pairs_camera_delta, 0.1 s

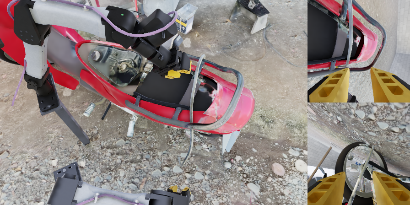R 135 421 941, 42 -30 86, -87 11 47, 45. L 94 -99 627, 73 36 58, 66 -20 -72, 34. Camera 1292, 0 -53 -85

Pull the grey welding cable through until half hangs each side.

R: position x=-19 y=+15 z=-26 rotation rx=+0.3 ry=-2.2 rz=-1.5 grip=+1 | L: position x=-42 y=-27 z=-13 rotation rx=+1.4 ry=-2.9 rz=+0.6 grip=+1
